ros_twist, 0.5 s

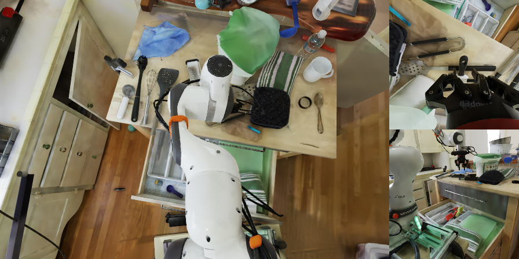R 659 18 96, 11 5 -99, -11 99 4, 52. Camera 342 88 914, 23 -2 -97, -9 -100 0

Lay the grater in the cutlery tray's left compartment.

twist: {linear: {x: 0.010, y: 0.007, z: -0.083}, angular: {x: 0.00, y: -0.01, z: 0.01}}
gripper: {position: 0.052}
